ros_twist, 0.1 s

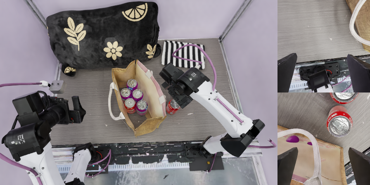R 253 -135 212, 31 -21 -93, -79 -60 -12, 85. L 170 307 298, 62 -15 -77, -9 -99 12, 86. Camera -1 36 910, 37 0 -93, -4 -100 -2

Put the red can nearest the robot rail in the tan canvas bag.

right_twist: {linear: {x: -0.007, y: -0.038, z: -0.090}, angular: {x: 0.00, y: 0.20, z: -0.50}}
right_gripper: {position: 0.086}
left_twist: {linear: {x: 0.000, y: 0.000, z: 0.000}, angular: {x: 0.00, y: 0.00, z: 0.00}}
left_gripper: {position: 0.086}
